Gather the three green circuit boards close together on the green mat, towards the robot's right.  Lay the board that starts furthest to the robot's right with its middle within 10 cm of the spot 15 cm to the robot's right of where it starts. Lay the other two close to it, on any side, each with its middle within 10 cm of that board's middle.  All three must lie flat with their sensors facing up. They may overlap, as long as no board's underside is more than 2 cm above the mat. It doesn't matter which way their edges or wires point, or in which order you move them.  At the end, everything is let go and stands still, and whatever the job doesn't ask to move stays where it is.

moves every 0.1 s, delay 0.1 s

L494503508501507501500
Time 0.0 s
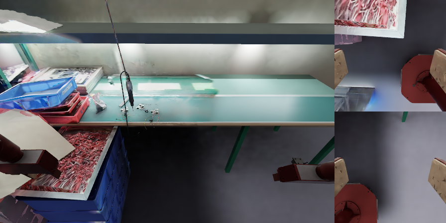C538 R611634320502591542600500495074e627630261 L401631323501598520600499500074e381621277 E500538

L491507515502514501500
L485510521503519500500
L481512525504523499500e465492486
L479512526504524499500e467490487
L479512526503523498500
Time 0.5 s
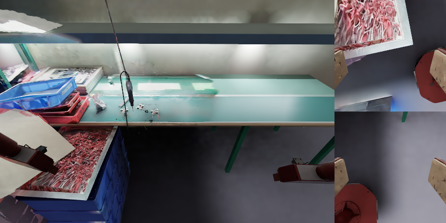C538 R611634320502591542600500495074e627630261 L391636335508597524593501463074e369618274 E500538

L481512527503523497500
L481512527503523498500
L481512527503524498500
L482511526503524497500
L481511526502522496500
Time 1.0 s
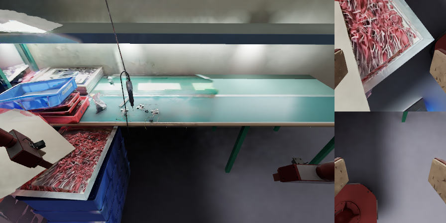C538 R611634320502591542600500495074e627630261 L380643349523595521567500426074e360611274 E500538

L482510527502522496500
L487508522502518497500
L491506517502514498500
L497502510501508499500
L503499504
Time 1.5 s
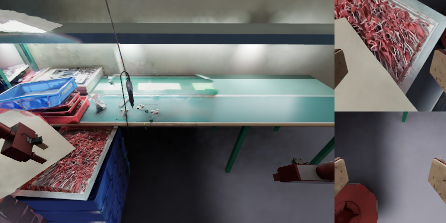C538 R611634320502591541600500495074e627630261 L371647358532594515543500410074e359602280 E500538

L504500501
L504500501
L504500501
L502500500
hold
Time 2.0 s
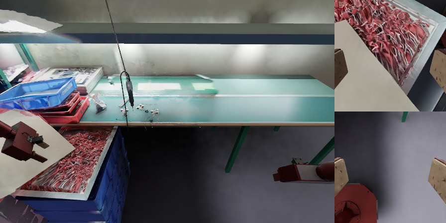C538 R611634320502591541600500495074e627630261 L372647359532593515543500410074e360601282 E500538

hold
B505499499
B509497499
B514495500
B517494500
B518493500
B518493500
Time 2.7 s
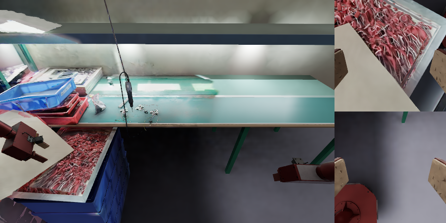C538 R611634320502591541600500495074e627630261 L372647359532593515543500410074e360601281 E500538

B518493500
B517493500
B517493500
B517493500
B518493500
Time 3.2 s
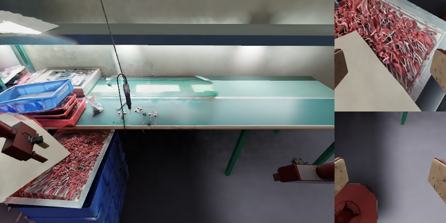C538 R611634320502591542600500495074e627630261 L372647359532593515543500410074e360601281 E500538

B518493500
B518493500
B518493500
B518493500
B518493500
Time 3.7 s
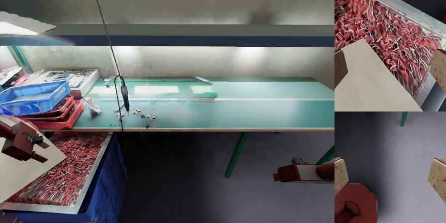C538 R611634320502591542600500495074e627630261 L372647359532593515543500410074e360601281 E500538

B518492500
B518492500
B517492500
B517493500
B517493500
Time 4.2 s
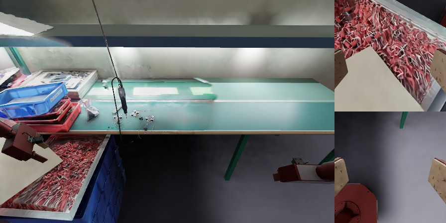C538 R611634320502591542600500495074e627630261 L372647359532593515543500410074e360601281 E500538

B518493500
B518493500
B518493500
B518493500
B518493500
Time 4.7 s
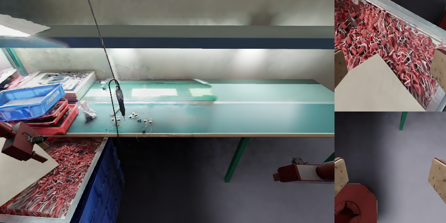C538 R611634320502591542600500495074e627630261 L372647359532593515543500410074e360601281 E500538

B518493500
B518493500
B517493500
B517493500
B517493500
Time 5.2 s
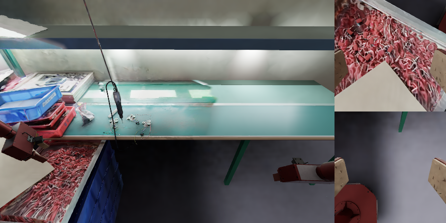C538 R611634320502591542600500495074e627630261 L372647359532593515543500410074e360601281 E500538

B518493500
B518493500
B518493500
B518493500
B518493500
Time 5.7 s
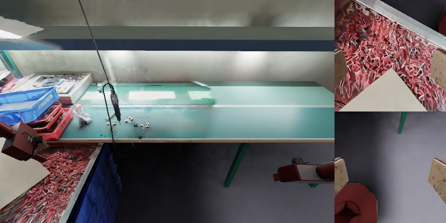C538 R611634320502591542600500495074e627630261 L372647359532593515543500410074e360601281 E500538

B518493500
B518493500
B517493500
B517493500
B517493500
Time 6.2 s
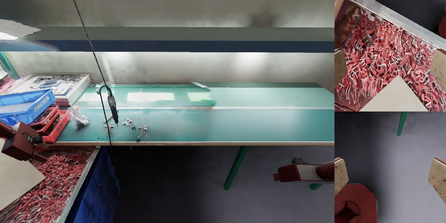C538 R611634320502591542600500495074e627630261 L372647359532593515543500410074e360601281 E500538

B518493500
B518493500
B518492500
B518492500
B518492500
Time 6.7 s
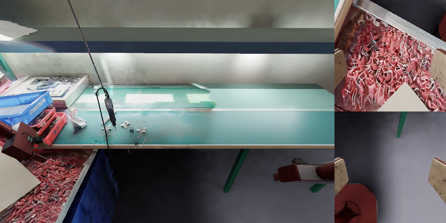C538 R611634320502591542600500495074e627630261 L372647359532593515543500410074e360601281 E500538

B518493500
B518493500
B518493500
B517493500
B517493500
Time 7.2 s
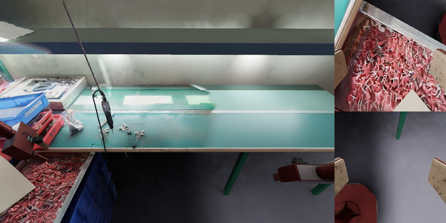C538 R611634320502591542600500495074e627630261 L372647359532593515543500410074e360601281 E500538

B517493500
B518493500
B518493500
B518493500
B518493500
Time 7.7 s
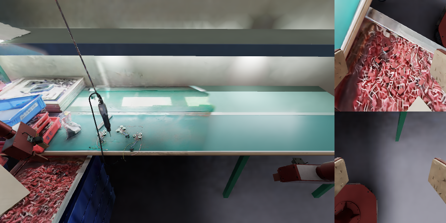C538 R611634320502591542600500495074e627630261 L372647359532593515543500410074e360601281 E500538

B518493500
B518493500
B518493500
B517493500
B517493500
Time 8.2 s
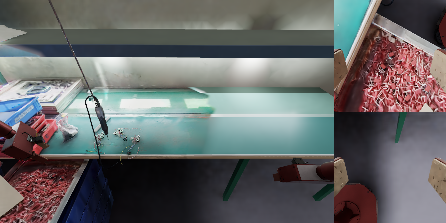C538 R611634320502591542600500495074e627630261 L372647359532593515543500410074e360601281 E500538

B517493500
B518493500
B518493500
B518493500
B518493500
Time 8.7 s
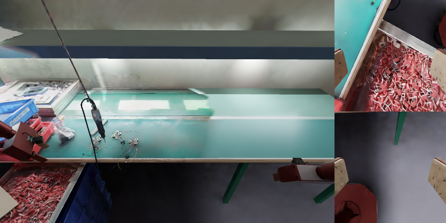C538 R611634320502591542600500495074e627630261 L372647359532593515543500410074e360601281 E500538

B517493500
B517493500
B517493500
B518493500
B518493500
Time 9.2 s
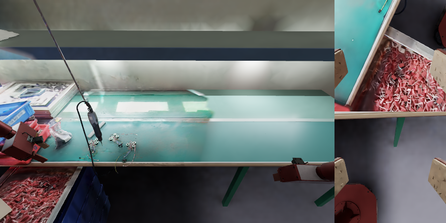C538 R611634320502591542600500495074e627630261 L372647359532593515543500410074e360601281 E500538

B518492500
B518492500
B518492500
B518493500
B518493500
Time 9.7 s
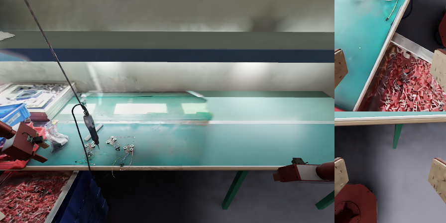C538 R611634320502591542600500495074e627630261 L372647359532593515543500410074e360601281 E500538

B518493500
B517493500
B517493500
B517493500
B518493500
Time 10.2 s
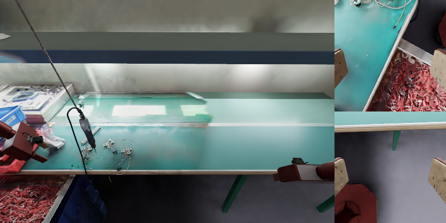C538 R611634320502591542600500495074e627630261 L372647359532593515543500410074e360601281 E500538

B518493500
B518493500
B518493500
B518493500
B518493500
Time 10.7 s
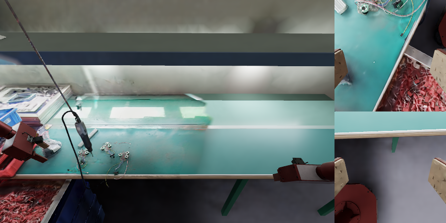C538 R611634320502591542600500495074e627630261 L372647359532593515543500410074e360601281 E500538

B518493500
B518493500
B517493500
B517493500
B517493500
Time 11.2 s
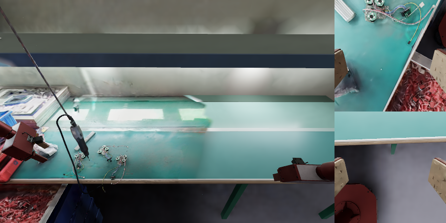C538 R611634320502591542600500495074e627630261 L372647359532593515543500410074e360601281 E500538

B518493500
B518493500
B518493500
B518493500
B518493500
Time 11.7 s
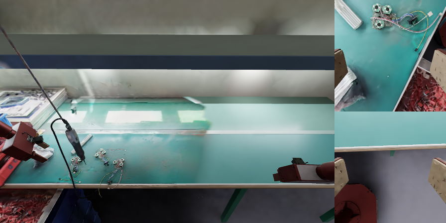C538 R611634320502591542600500495074e627630261 L372647359532593515543500410074e360601281 E500538

B518492500
B518492500
B518492500
B517493500
B517493500
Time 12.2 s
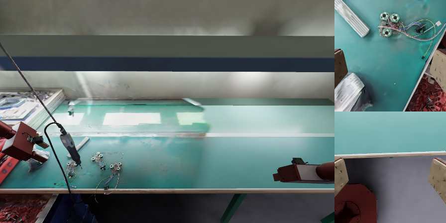C538 R611634320502591542600500495074e627630261 L372647359532593515543500410074e360601281 E500538

B517493500
B518493500
B518493500
B518493500
B518493500
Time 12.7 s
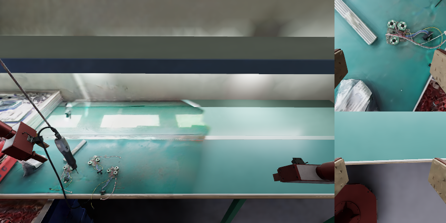C538 R611634320502591542600500495074e627630261 L372647359532593515543500410074e360601281 E500538

B518493500
B513495500
B508496500
hold
hold
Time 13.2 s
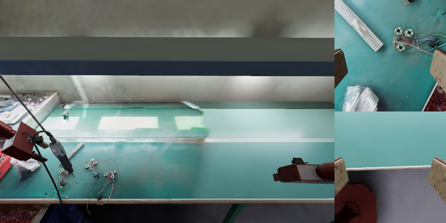C538 R611634320502591542600500495074e627630261 L372647359532593515543500410074e360602281 E500538

hold
hold
L511513499501500498491
L521525497502501497491
L526533495501502497500
L527534495501502496500
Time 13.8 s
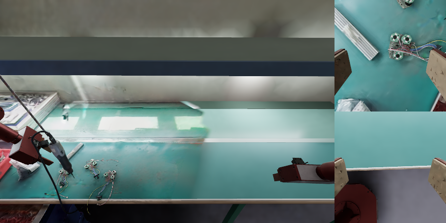C538 R611634320502591542600500495074e627630261 L379656358535592516541500409067e361607278 E500538

L520525496501502497500
L512516497
L505507499
L501502500
hold
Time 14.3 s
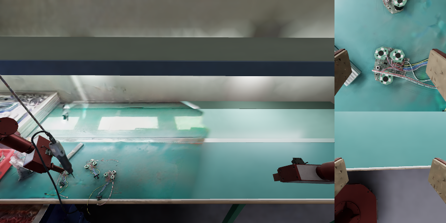C538 R611634320502591542600500495074e627630261 L385664356538591516540499408067e365613275 E500538

hold
L504516502
L508532503
L508530502
L506522502
L502511501
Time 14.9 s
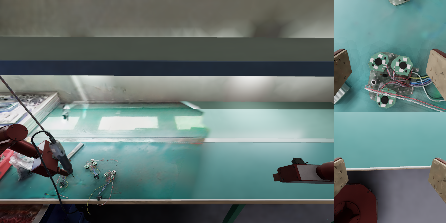C538 R611634320502591542600500495074e627630261 L388674358538591517540500408066e367615275 E500538

L501503500
hold
hold
L500500500500500500460
L500500499500500500460
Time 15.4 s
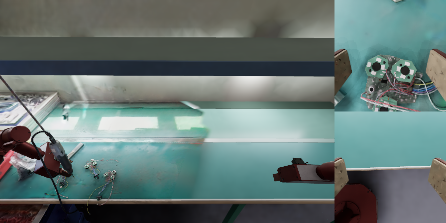C538 R611634320502591542600500495074e627630261 L388675358539591516540500408045e368615275 E500538

L496490502501498499460
L493481505501496498460
L486469511502492496460
L481461516503490494490
L476464510503492495490
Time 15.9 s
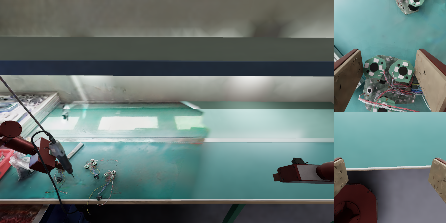C538 R611634320502591542600500495074e627630261 L383664362542588523548500412044e364613275 E500538

L472469503502494497490
L474483494
L477492489500500500490
L488498492
L496499498
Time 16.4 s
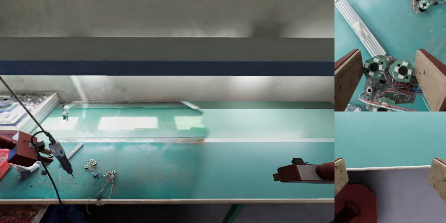C538 R611634320502591542600500495074e627630261 L371655360542587526553500415044e358609273 E500538

hold
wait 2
L505501483
L508502468500501501490
L510507453498501503490
L512509443497501503490
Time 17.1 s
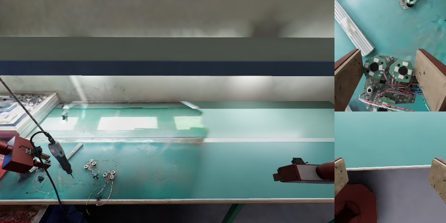C538 R611634320502591542600500495074e627630261 L374656349541588525552501414044e356614263 E500538

L515509441498503504490
L516511441497503505490
L521513444496502505490
L527514447497501505490
L535514453497500505490
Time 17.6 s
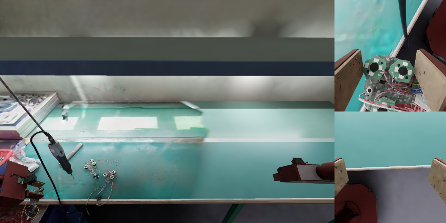C538 R611634320502591542600500495074e627630261 L384661319534592520549501413044e354624242 E500538

L541514459496499505490
L549510478497494504490
L554506495498489503490
L554501512499486502490
L553498522500485501490
